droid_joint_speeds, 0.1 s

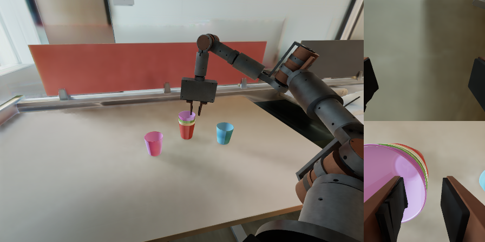R joints 16 36 10 -63 93 110 63, 656 -504 137, 4 7 -100, -64 -77 -8, 28. L joints -63 -91 92 -99 14 50 -20, 439 501 -473, 40 9 -91, 1 -100 -9, 72. Torso joints 232. Base. Head -36 29. Camera 129 -41 476, 70 -52 -49, -59 -81 0

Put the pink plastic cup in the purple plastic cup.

[0.09, 0.06, 0.02, 0.11, -0.02, 0.11, -0.03, 0.62, 0.00, 0.00, 0.00, 0.00, 0.00, 0.00, 0.00, 0.01, 0.000, 0.000, 0.000, 0.00, 0.00, 0.00]
